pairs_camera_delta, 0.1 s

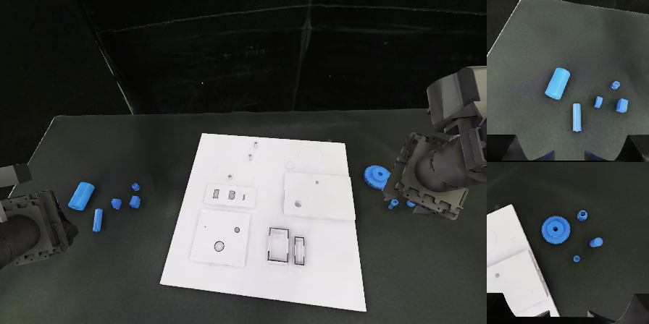R 275 72 431, 26 21 94, 85 42 -32, 45. L -331 134 460, -14 -14 98, 97 -20 11, 35. Camera 533, -4 -56 -82

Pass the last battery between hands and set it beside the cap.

R: position x=+0 y=+0 z=+0 grip=-1 | L: position x=-2 y=-14 z=-8 rotation rx=+1.8 ry=+0.4 rz=+0.7 grip=+1
